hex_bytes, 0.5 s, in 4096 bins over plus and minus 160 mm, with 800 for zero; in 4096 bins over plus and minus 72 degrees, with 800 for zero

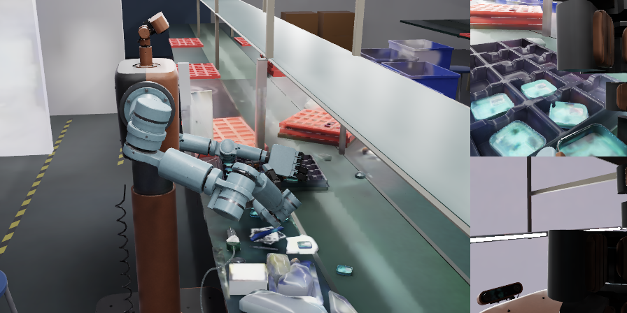R 81 650 1692, -1 -98 21, 58 -18 -80, 58, tips -73 -68 112, -85 -134 118, -64 -151 116, -14 -82 62, 5 -92 54. L 217 780 1913, 10 56 82, 99 -14 -2, 39, tips -69 76 105, -80 133 114, -51 131 109, -12 83 61, 8 92 54. Camera 853, 0 34 94, 100 0 0

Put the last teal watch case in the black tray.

80080080080080080095E800800800800800800800800800800800800800800800C287FD87D7A188C699BE9800800800800800800800800800800800800800800800
